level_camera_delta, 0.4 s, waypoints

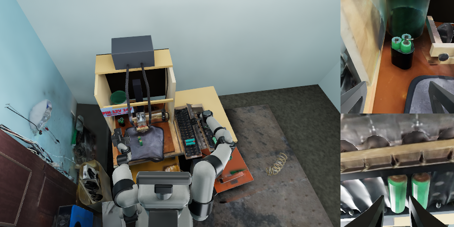R 290 1241 742, 22 98 4, -13 -1 99, 26. L -311 1199 650, -22 33 92, 97 0 24, 65. Camera 1291, 2 83 56, 100 -2 0

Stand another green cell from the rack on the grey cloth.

R502521500500500501497 L500500500500500500501
